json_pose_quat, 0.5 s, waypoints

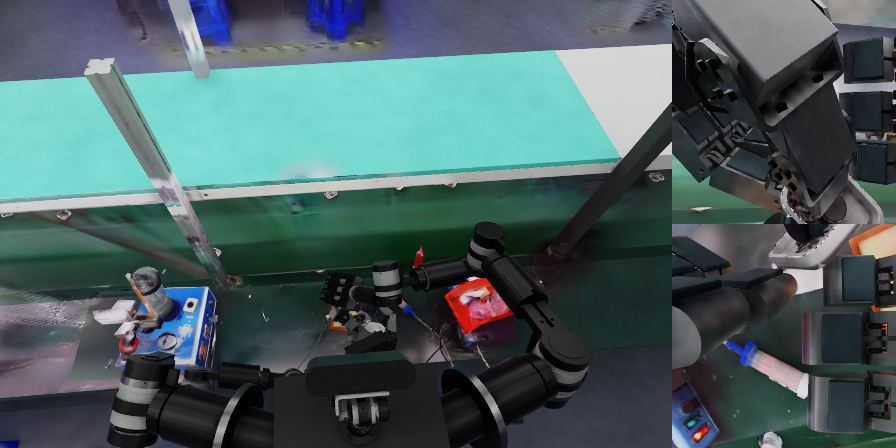R 314 -63 129, -21 -73 -65, -91 -11 41, 5, tips -111 -72 125, -93 -92 121, -61 -98 114, -39 -115 107. L 300 -66 137, 93 32 -19, 37 -70 61, 45, tips -110 64 132, -113 118 134, -86 134 132, -63 153 125. Camera -154 39 1380, 55 -3 -84, -8 -100 -1
{"right": {"position": [0.314, -0.063, 0.129], "rotation": [0.389, 0.729, -0.544, 0.147], "gripper": 0.005, "thumb": [-0.111, -0.072, 0.125], "index": [-0.093, -0.092, 0.121], "middle": [-0.061, -0.098, 0.114], "ring": [-0.039, -0.115, 0.107]}, "left": {"position": [0.300, -0.066, 0.137], "rotation": [0.105, 0.678, 0.370, 0.626], "gripper": 0.045, "thumb": [-0.110, 0.064, 0.132], "index": [-0.113, 0.118, 0.134], "middle": [-0.086, 0.134, 0.132], "ring": [-0.063, 0.153, 0.125]}}

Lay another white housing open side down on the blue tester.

{"right": {"position": [0.317, -0.058, 0.138], "rotation": [0.393, 0.735, -0.542, 0.104], "gripper": 0.003, "index": [-0.093, -0.092, 0.122], "middle": [-0.061, -0.097, 0.114]}, "left": {"position": [0.268, -0.087, 0.141], "rotation": [0.116, 0.683, 0.386, 0.609], "gripper": 0.059, "thumb": [-0.110, 0.060, 0.135], "index": [-0.120, 0.127, 0.136], "middle": [-0.096, 0.147, 0.135], "ring": [-0.072, 0.165, 0.128]}}
